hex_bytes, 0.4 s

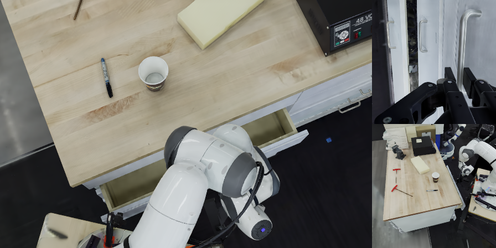R 111 1779 245, -32 82 48, -32 -57 76, 17. Camera 1525, 0 97 26, 100 0 0

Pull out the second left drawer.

8008098037FA7EB800BAC
